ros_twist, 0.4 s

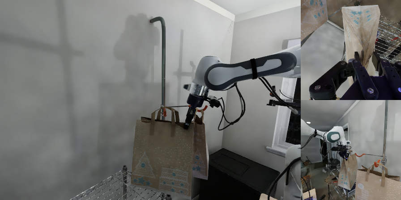R 441 22 349, 23 10 -97, -42 91 0, 31. Camera 79 658 605, 69 -70 -17, -71 -70 1

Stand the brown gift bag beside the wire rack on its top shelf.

twist: {linear: {x: -0.001, y: 0.001, z: -0.001}, angular: {x: 0.00, y: 0.00, z: 0.00}}
gripper: {position: 0.000}
